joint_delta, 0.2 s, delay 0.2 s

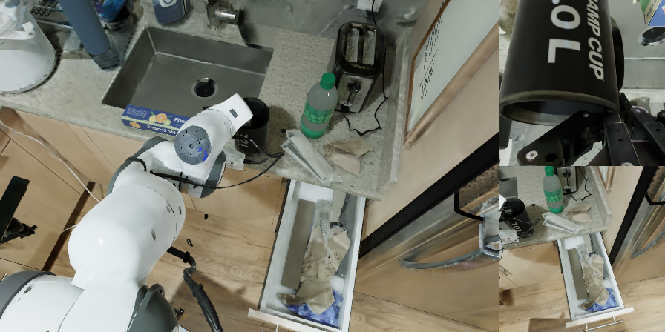R joints 13 21 0 -118 6 186 -8, 744 167 170, 71 16 -68, -23 97 -1, 9. Camera 274 -125 942, 39 20 -90, 46 -89 0

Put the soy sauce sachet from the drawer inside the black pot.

R514481486490501490507537
